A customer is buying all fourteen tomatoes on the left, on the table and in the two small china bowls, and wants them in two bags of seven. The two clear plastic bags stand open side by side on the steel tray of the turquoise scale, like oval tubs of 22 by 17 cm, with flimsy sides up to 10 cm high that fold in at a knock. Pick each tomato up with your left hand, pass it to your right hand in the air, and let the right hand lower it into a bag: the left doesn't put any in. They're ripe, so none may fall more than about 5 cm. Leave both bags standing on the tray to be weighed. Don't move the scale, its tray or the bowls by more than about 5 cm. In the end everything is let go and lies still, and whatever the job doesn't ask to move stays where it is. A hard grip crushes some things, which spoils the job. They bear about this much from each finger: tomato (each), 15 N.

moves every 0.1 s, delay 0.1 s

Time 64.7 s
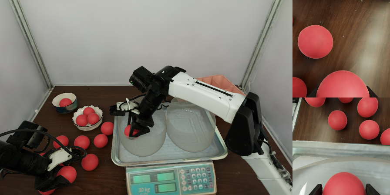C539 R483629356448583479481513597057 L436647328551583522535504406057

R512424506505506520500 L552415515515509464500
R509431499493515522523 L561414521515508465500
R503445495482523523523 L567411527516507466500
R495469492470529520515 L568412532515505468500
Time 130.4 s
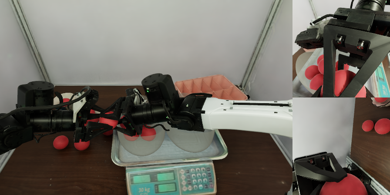C539 R469600346407533514534594508053 L475599344590529532530512405049

R502500502 L499501501
R502500502 L499501501
R501500501 L499501501
R501500500
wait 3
L499501500499499501530
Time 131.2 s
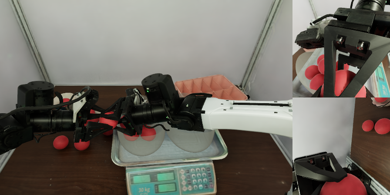C539 R469600346407533514534594508051 L475599344590529532530512405049

L499501500499499500530
L500502500499500500520
R499495501 L500506499
R498495501 L501507499
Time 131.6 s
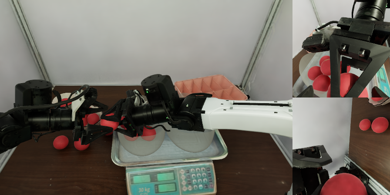C539 R469602345408535514537593507051 L474597345590528534531514406078

R498495501 L501507499
R508492499502500501500 L492504496
R518489499502500500500 L483501493
R531490505509496488500 L462509499496501505500
R542487513516492478500 L445516504496503508500
R544488522524488467500 L437537516493505514500
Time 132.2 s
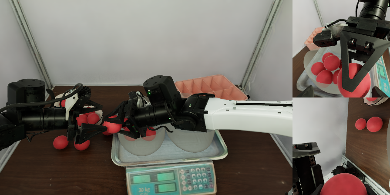C539 R473604346410541514542590509051 L467598346588530537534513407078

R542491525527485461500 L439552521491510518500
R538506522528484455500 L446563521488514522500
R538531521525485448500 L449573519485516525500
R540545518521487448500 L453574513485517527500
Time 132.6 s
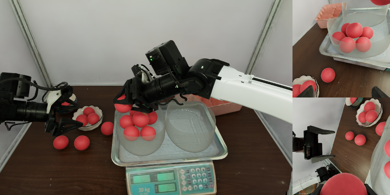C539 R480592354418554519557575533051 L447608358580546539537513408078

R541542516518489452500 L455570508487516530500
R539530510514491463500 L463562505488515531500
R532516507511493472500 L469558501488512531500
R525509502507495481500 L478543496490509525500
